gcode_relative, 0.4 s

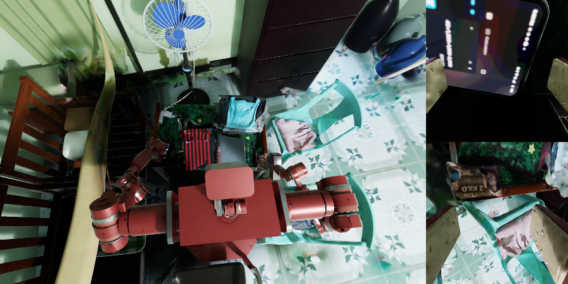R 282 -317 212, 48 -4 -88, 87 -8 48, 51. L 452 383 29, 6 6 -100, -100 6 -5, 72. Camera -35 42 1453, 36 -2 -93, -9 -100 -1

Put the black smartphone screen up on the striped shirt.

T1 G91 G1 X0.0 Y0.0 Z0.0 A0.0 B0.0 C0.0 S50.2
T2 G91 G1 X1.1 Y-0.3 Z-1.4 A-0.4 B0.1 C-3.4 S72.1
